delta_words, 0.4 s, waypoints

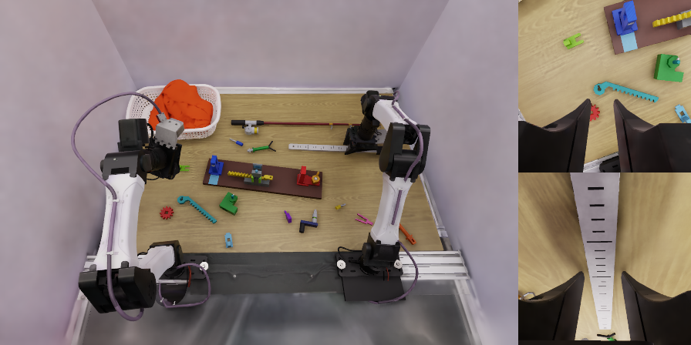R 353 921 631, 2 100 0, -5 0 -100, 41. L -249 726 428, 24 76 60, 92 0 -38, 27. Camera 938, 0 87 49, 100 -1 0

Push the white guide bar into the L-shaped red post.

R tipaway 0 close 4 L right 0 tipaway 0 open 1
